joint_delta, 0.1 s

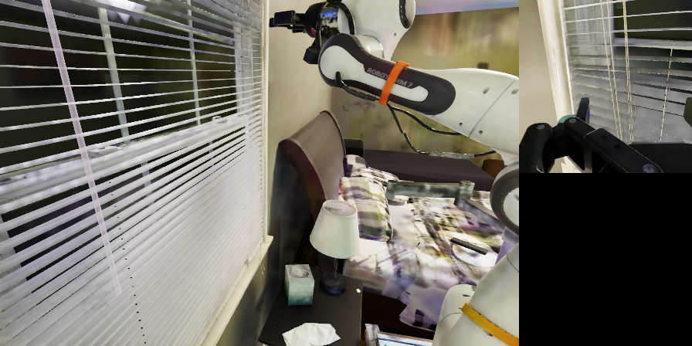R joints -25 -17 -11 -85 -9 162 7, 457 -362 1074, 78 -62 5, 62 78 4, 88. Camera 354 452 920, 19 -92 -34, -98 -20 0

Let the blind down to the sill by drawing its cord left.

R500502499502501500499500
